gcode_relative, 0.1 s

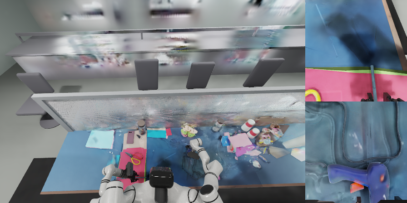R 439 -307 34, 22 -8 -97, 35 94 0, 66. L 165 197 33, 5 -54 -84, -100 -9 0, 24. Camera -64 28 1316, 66 4 -75, 5 -100 -2

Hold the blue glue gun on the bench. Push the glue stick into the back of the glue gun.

T1 G91 G1 X-0.2 Y-0.1 Z-2.9
T2 G91 G1 X0.3 Y0.1 Z-1.6 A0.0 B0.0 C0.0 S23.7
